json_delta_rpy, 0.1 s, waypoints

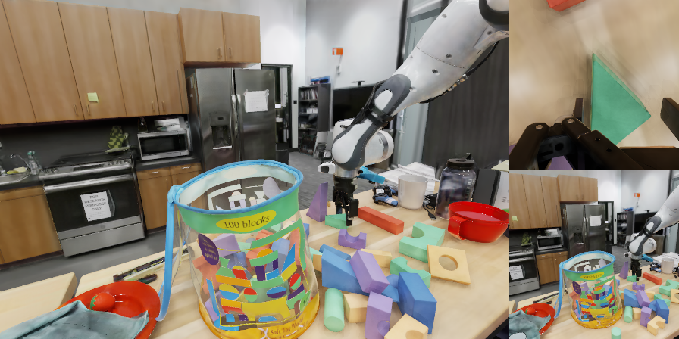R 564 -101 31, 0 0 -100, -86 50 0, 74. Camera 113 556 437, 80 -53 -27, -57 -82 -7

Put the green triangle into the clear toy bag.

{"arm": {"position": {"x": 5.6, "y": -0.2, "z": -9.4}, "rotation": {"roll": -0.2, "pitch": -0.1, "yaw": -0.8}, "grip": 0.38}}
